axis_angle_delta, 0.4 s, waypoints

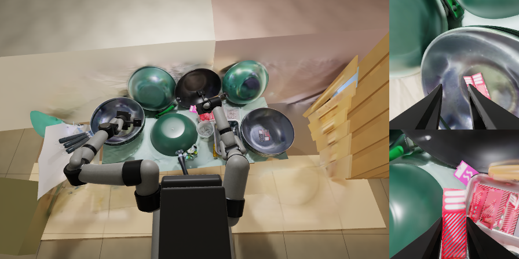R 585 -61 141, 38 34 -86, 40 -90 -18, 28. L 494 353 200, 61 -18 -78, -77 12 -63, 32. Camera -157 -1 1313, 46 -2 -89, -2 -100 1

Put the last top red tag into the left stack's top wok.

right position: -5.8 10.5 3.5; rotation: 0.64 0.29 0.71 25.4; gripper: 2.3
left position: -1.5 -11.6 2.0; rotation: -0.12 -0.40 -0.91 25.1; gripper: 3.2
